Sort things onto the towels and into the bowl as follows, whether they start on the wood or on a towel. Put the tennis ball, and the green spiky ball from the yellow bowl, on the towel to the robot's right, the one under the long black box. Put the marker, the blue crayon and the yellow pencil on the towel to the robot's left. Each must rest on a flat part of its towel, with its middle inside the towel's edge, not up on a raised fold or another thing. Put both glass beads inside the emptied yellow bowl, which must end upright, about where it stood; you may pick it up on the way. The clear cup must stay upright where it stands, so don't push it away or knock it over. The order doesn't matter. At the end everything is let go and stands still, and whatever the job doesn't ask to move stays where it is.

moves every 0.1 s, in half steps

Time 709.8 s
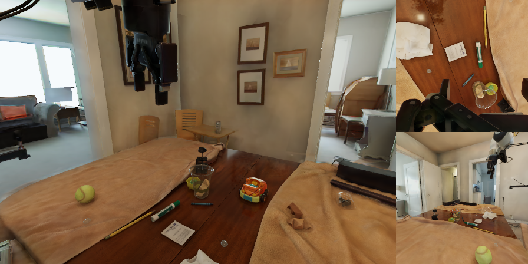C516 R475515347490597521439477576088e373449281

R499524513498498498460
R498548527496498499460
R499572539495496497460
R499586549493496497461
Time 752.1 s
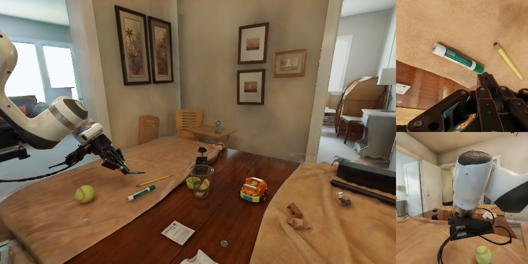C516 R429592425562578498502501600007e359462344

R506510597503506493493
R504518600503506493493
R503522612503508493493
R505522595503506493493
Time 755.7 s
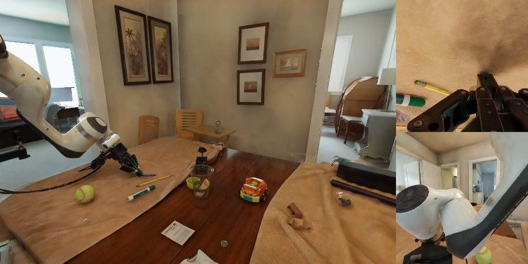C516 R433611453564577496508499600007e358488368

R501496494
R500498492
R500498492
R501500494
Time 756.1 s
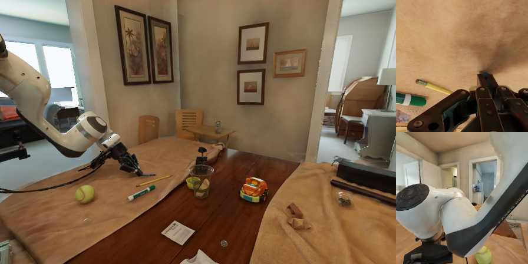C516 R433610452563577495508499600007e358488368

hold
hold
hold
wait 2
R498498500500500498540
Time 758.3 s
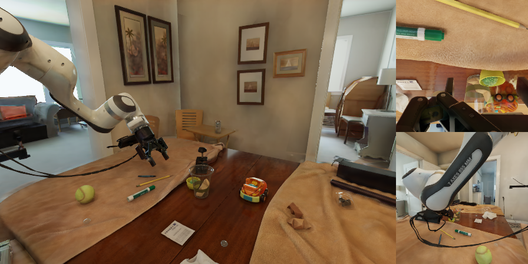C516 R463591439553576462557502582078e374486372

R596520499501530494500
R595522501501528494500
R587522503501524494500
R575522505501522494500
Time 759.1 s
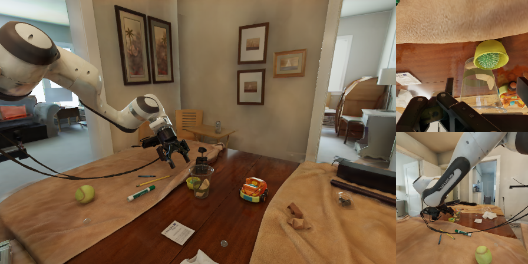C516 R483592434546575452572501570078e387494377

R528522514501508496500
R528522514501508496500
R525522513502508498500
R525522513502508498500
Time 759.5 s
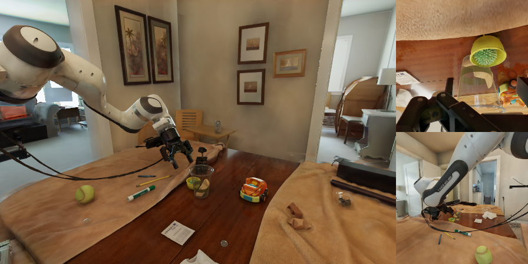C516 R486592433545574451573501568078e389496378

R525522513502508498500
R522522514502508498500
R516522515502506498500
R510522516
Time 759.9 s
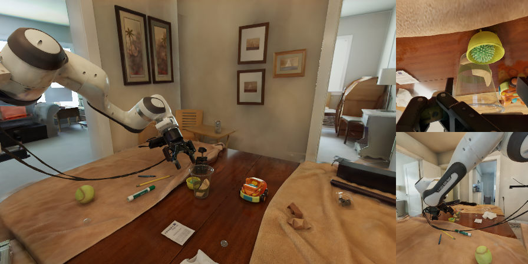C516 R489592432544574450575501566078e391497378

R506522517
R504520518
R504520518
R505518515
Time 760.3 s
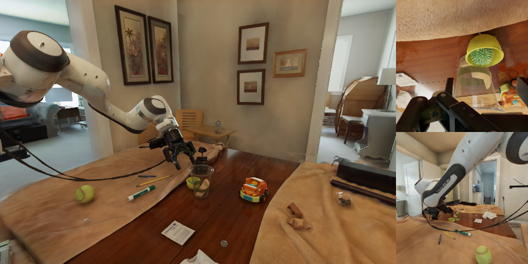C516 R489594433543574449576500565078e392498379

R505512513
R504504509
R501498506
R498496502
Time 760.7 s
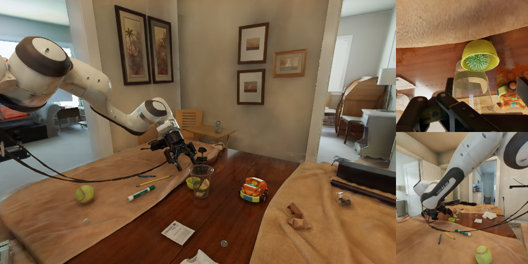C516 R490596435544574449576499565078e393501380

R498494500
R498496498
R499498496
R499498496
R499498496
R497498497
R497498497
R497498497
R507518486
R516536478
R517538478
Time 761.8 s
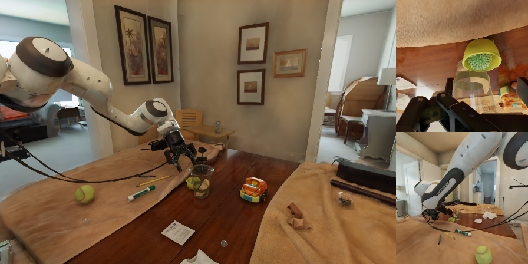C516 R490597433543574448577500564078e393501380

R520546481
R521548485
R520548487
R518544490
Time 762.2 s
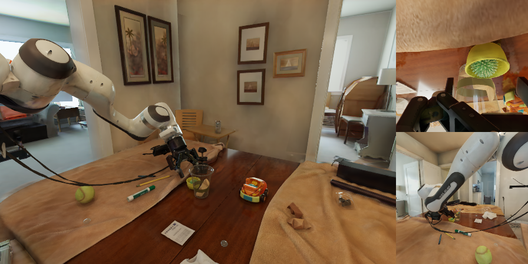C516 R492602430542574448577501564078e394502380

R515540493
R513534495
R514532497
R512526499
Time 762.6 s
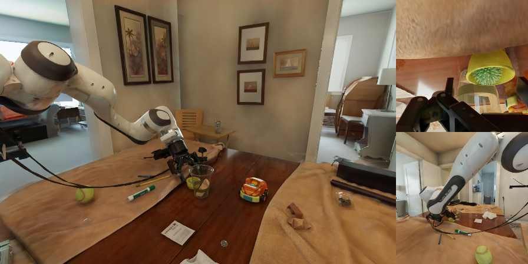C516 R493605428542574448577501564078e395503380

R512528499
R514528499
R512526499
R511522502
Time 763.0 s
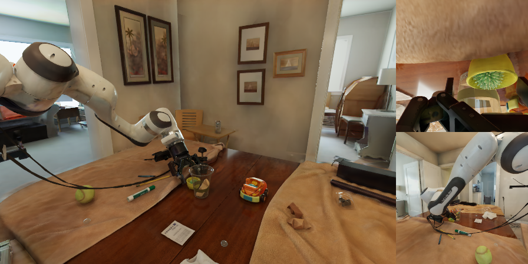C516 R494607427542574448577501564078e395504381

R509518504
R507514505
R508514506
R507514505
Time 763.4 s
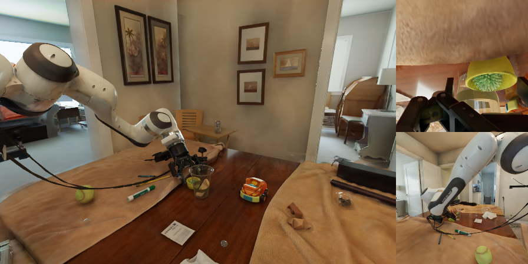C516 R495607427543574448577501564078e395504381

R507512503
R504508501
R502504502
hold
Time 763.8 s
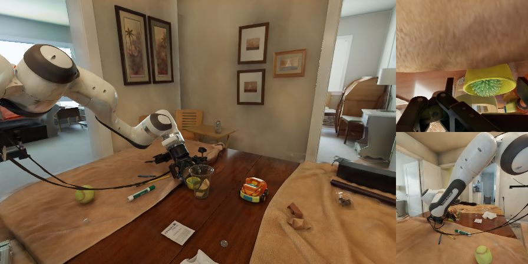C516 R495609428544574449576500565078e395505381

hold
hold
R500498500500500500460
R500498500500500500460
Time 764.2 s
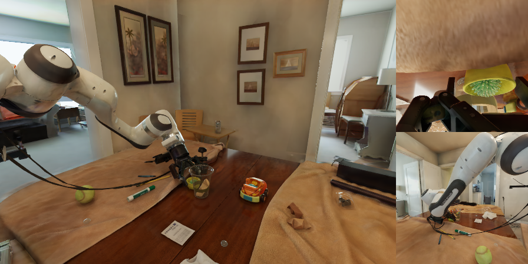C516 R495609428544574449576499565070e395505381

R500498500500500500460
R500498500500500500460
R500498500500500500460
R500498500500500500460
